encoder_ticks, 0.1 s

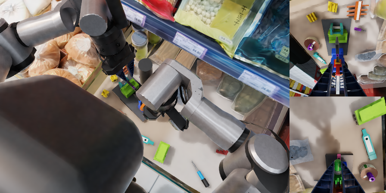R joints -71 -36 69 -103 -66 89 96, 321 -32 106, 4 -1 -100, -97 23 -4, 14. L joints -48 46 -30 -103 77 96 -38, 354 111 166, -7 -31 -95, 97 -22 0, 21. Camera 112 -112 886, 28 18 -94, 54 -84 0
1243,1639,2837,877,1298,3063,3139,14,1504,2569,1703,876,2927,3136,1617,21

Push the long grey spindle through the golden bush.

1244,1641,2836,875,1301,3059,3140,0,1454,2623,1607,870,2877,3140,1594,54
